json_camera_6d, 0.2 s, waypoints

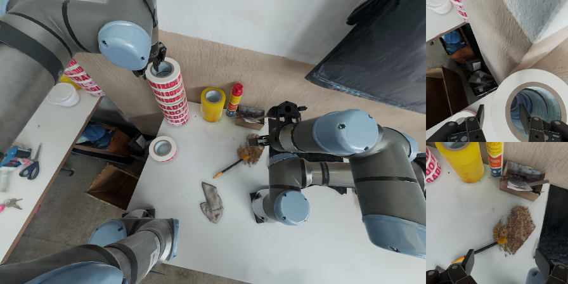R 192 -4 537, -12 5 99, 99 -11 12, 87. L -238 -263 521, -32 14 94, 66 -68 33, 54. Camera 751, 7 -38 -92
{"right": {"position": [0.192, -0.004, 0.537], "rotation": [-0.114, -0.993, 0.032, 0.987, -0.110, 0.121], "gripper": 0.087}, "left": {"position": [-0.238, -0.263, 0.521], "rotation": [-0.679, -0.723, -0.128, 0.659, -0.677, 0.328], "gripper": 0.054}}

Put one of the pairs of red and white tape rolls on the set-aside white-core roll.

{"right": {"position": [0.192, -0.004, 0.537], "rotation": [-0.114, -0.993, 0.032, 0.987, -0.109, 0.120], "gripper": 0.087}, "left": {"position": [-0.240, -0.249, 0.554], "rotation": [-0.679, -0.723, -0.127, 0.659, -0.677, 0.329], "gripper": 0.054}}
